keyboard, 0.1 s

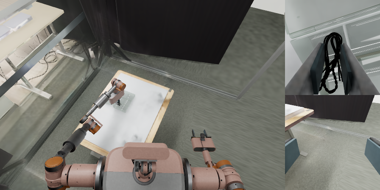R 445 1217 493, 2 34 94, 100 -3 -1, 78. L -178 1263 762, -1 100 1, 68 0 74, 17. Camera 1316, 2 83 55, 100 -2 0

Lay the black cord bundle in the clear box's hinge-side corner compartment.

L> d2 f5 x17
